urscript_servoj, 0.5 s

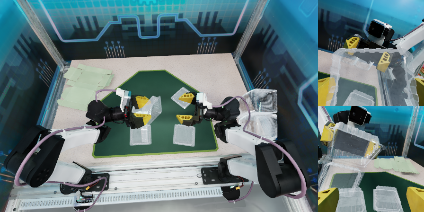R joints 8 68 17 58 -69 1, 229 -113 226, 21 98 5, 97 -22 12, 74. L joints -30 82 26 71 57 -30, 215 16 249, 4 -99 13, -95 0 30, 82. Camera -136 -6 824, 53 -3 -85, -6 -100 0
servoj([0.1436, 1.1801, 0.2964, 1.0130, -1.1998, 0.0100]) # right
rq_move(53) # right
servoj([-0.5298, 1.4374, 0.4594, 1.2335, 0.9884, -0.5165]) # left
rq_move(30) # left

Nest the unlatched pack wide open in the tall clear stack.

servoj([0.2592, 1.3786, 0.5604, 1.1512, -1.1731, 0.1046]) # right
rq_move(139) # right
servoj([-0.6104, 1.2689, 0.4866, 1.0290, 0.6893, -1.4602]) # left
rq_move(70) # left
